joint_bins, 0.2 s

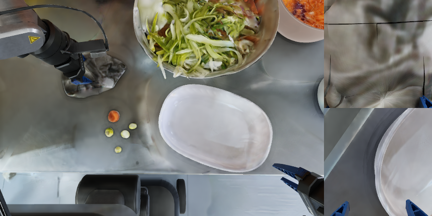R joints 69 -61 -48 -99 54 -68 -93, 113 -492 109, 38 40 -84, 62 56 55, 53. L joints 92 179 90 -79 -82 -58 -71, 419 61 27, 2 -19 -98, -96 -28 3, 67. Camera 159 -200 706, 20 2 -98, 1 -100 -2

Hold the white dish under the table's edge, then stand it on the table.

128 127 129 129 127 129 128 133 128 128 128 128 128 128 128 158
